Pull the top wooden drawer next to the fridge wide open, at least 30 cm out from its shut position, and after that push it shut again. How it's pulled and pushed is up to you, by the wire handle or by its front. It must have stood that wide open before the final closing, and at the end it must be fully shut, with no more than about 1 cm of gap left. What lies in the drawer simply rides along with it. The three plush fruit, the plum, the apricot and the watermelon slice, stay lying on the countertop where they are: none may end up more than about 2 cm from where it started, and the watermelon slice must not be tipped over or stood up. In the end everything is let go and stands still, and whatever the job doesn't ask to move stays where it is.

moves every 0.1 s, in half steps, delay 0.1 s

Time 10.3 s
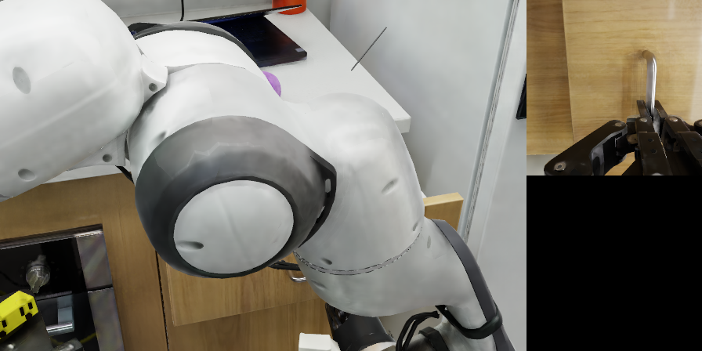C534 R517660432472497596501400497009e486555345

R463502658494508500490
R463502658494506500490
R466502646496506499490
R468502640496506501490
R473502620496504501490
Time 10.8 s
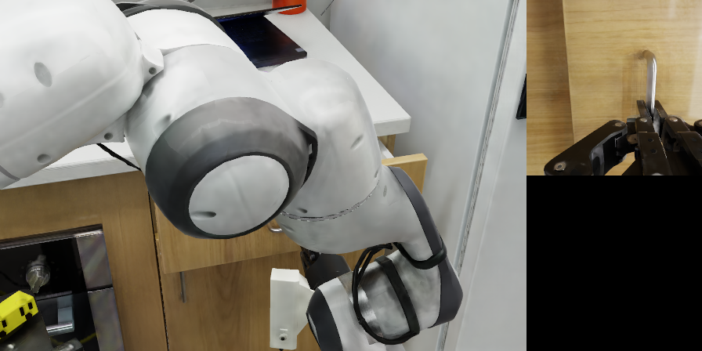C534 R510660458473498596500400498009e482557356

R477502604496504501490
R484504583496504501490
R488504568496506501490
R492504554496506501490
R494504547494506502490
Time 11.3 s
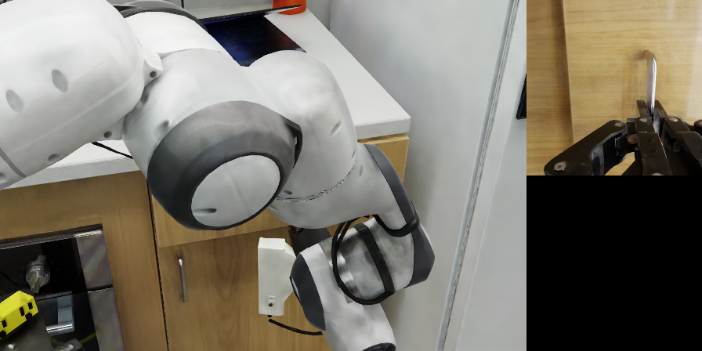C534 R506660471472498596500400497009e480560361

R495504541494506502490
R497504540494506502490
R496504538494506502490
R496504538494506502490
R496504538494508502490
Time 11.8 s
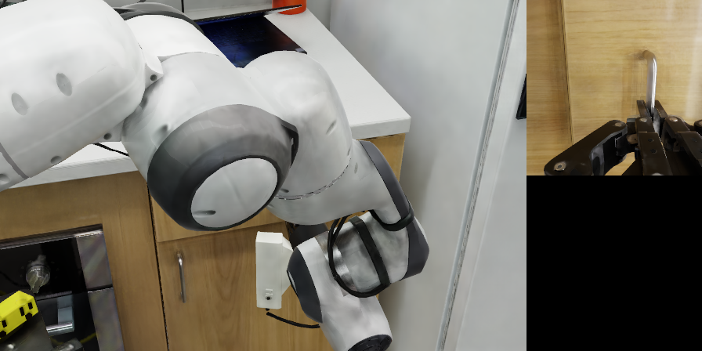C534 R505660474472497596500400497009e479561363

R496504538494508502490
R496504538494508502490
R498504536494508502490
R498504536494506502490
R497504534494506502490
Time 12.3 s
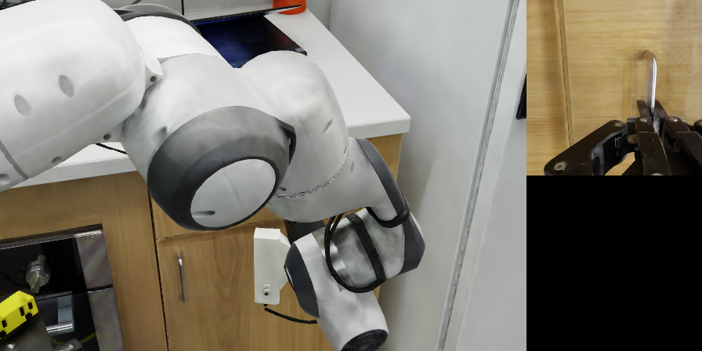C534 R505660476472497596500400497009e479562364

R498504532492506502490
R500504529492508502490
R499504527492508502490
R499504527492508502490
R499504527492508502490
R499504527492508502490
R499504527492508502490
R499504527492508502490
R497502519492508502490
R497500511492508502490
R497500511492508502540
R496500509492508502540
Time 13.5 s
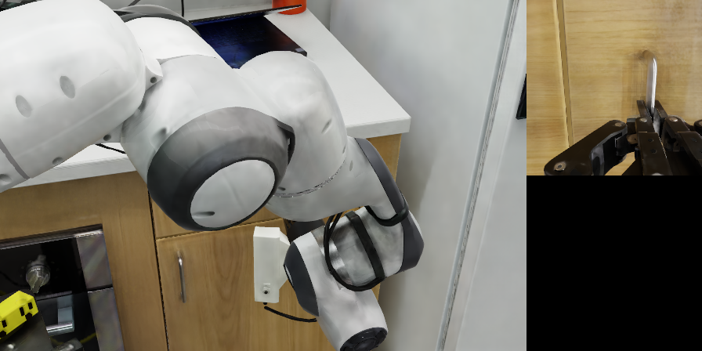C534 R505660477472497596500400497009e479562364

R498500507492508502540
R501498504494508502540
R506494492494508502540
R511494480494508500540
R518492453494506500540
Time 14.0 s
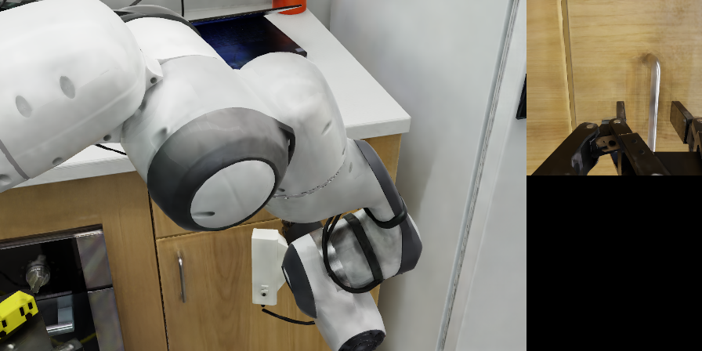C534 R504661476472497596501400498051e479562363

R522490430496506499532
R521484411496504499523
R519478403498504499514
R513472413498502499505
R509470427
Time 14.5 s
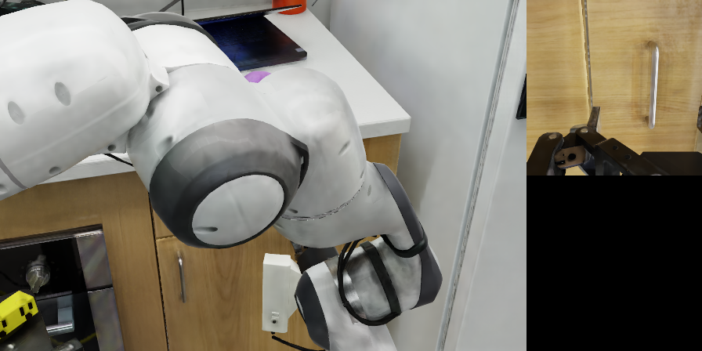C534 R510664461475499597502400499088e482561357

R498468457
R493470481
R487470497
R487472504
R487474504
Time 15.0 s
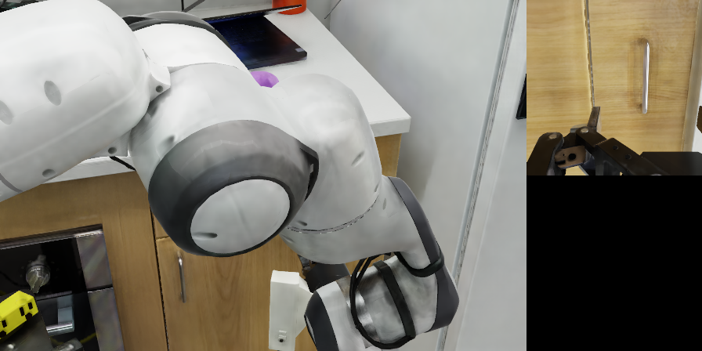C534 R512663455475499597502400499088e483558354

R488474503
R488476503
R493484504
R495492504
R501502502
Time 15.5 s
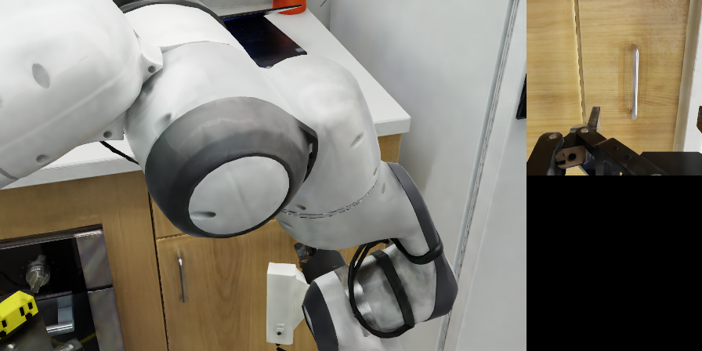C534 R510658455473499596501400499088e483555354

R504510501
R506512500
R506512500
R507508502
R505506503
